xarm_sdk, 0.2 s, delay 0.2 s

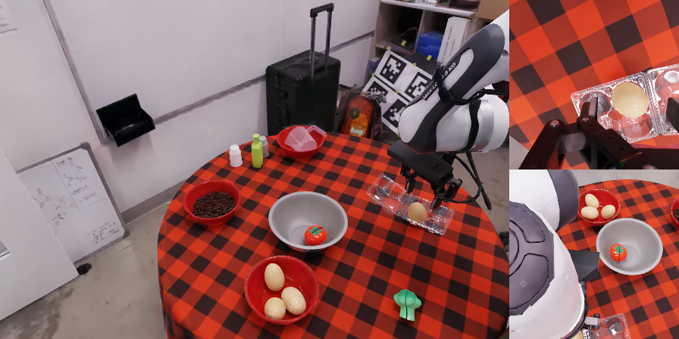R 482 -207 112, -1 0 -100, 98 -20 -1, 63. Camera 292 494 718, 59 -51 -62, -68 -73 -5
arm.set_servo_cartesian([482.4, -207.0, 111.9, -179.5, -0.1, 78.4])
arm.set_gripper_position(645)

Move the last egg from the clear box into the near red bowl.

arm.set_servo_cartesian([488.1, -230.0, 102.2, -179.8, 0.0, 78.6])
arm.set_gripper_position(647)
